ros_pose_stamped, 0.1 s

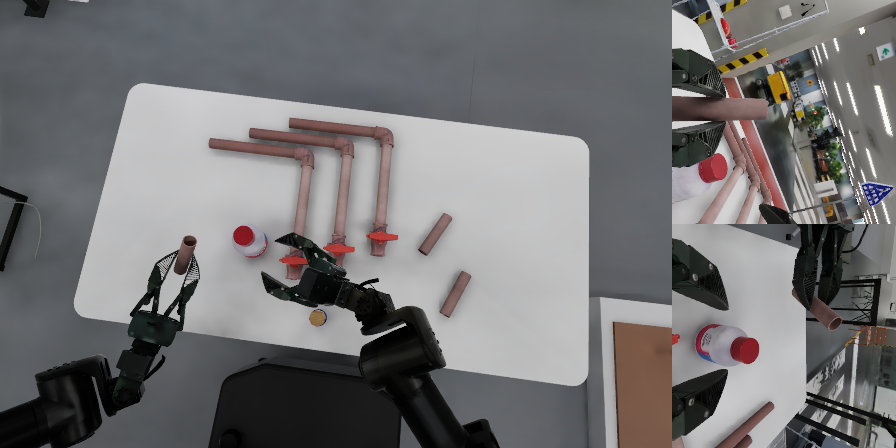R 444 104 145, 29 84 -46, 96 -26 12, 67. L 418 262 180, 98 -17 -6, -18 -93 -33, 25. Camera 358 -42 964, 20 3 -98, 14 -99 0
right_pose: {position: {x: 0.4437, y: 0.1042, z: 0.1455}, orientation: {x: -0.658, y: -0.544, z: -0.444, w: 0.274}}
right_gripper: {position: 0.0665}
left_pose: {position: {x: 0.4180, y: 0.2619, z: 0.1801}, orientation: {x: -0.705, y: 0.182, z: -0.683, w: 0.055}}
left_gripper: {position: 0.0254}

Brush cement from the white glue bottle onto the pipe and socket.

right_pose: {position: {x: 0.4515, y: 0.1153, z: 0.1332}, orientation: {x: -0.666, y: -0.491, z: -0.474, w: 0.301}}
right_gripper: {position: 0.0677}
left_gripper: {position: 0.0000}
